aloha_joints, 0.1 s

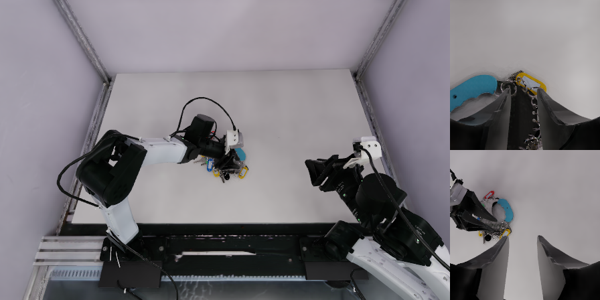R joints 43 15 37 -36 25 23, 178 -221 266, 93 30 -22, 23 -93 -29, 26. L joints -35 107 54 7 47 32, 282 -19 67, -1 -88 -47, -100 -2 7, 25. Camera -115 -1 853, 49 3 -87, 0 -100 -3
[-0.606, 1.862, 0.944, 0.125, 0.818, 0.555, 0.30, 0.747, 0.264, 0.648, -0.636, 0.428, 0.409, 0.30]

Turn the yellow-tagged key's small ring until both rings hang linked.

[-0.606, 1.854, 0.966, 0.151, 0.823, 0.568, 0.30, 0.747, 0.264, 0.648, -0.636, 0.428, 0.409, 0.30]
